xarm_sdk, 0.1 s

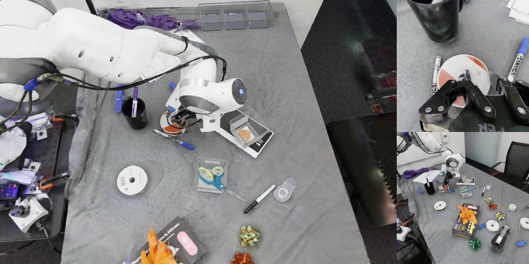R 567 105 35, -53 31 -79, 51 86 0, 41. Camera 609 -408 894, 3 45 -89, 100 -7 0
arm.set_servo_cartesian([567.2, 104.8, 35.3, -179.9, -38.2, 149.5])
arm.set_gripper_position(396)

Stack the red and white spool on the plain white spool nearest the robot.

arm.set_servo_cartesian([565.6, 105.7, 37.9, -179.9, -38.1, 149.5])
arm.set_gripper_position(12)
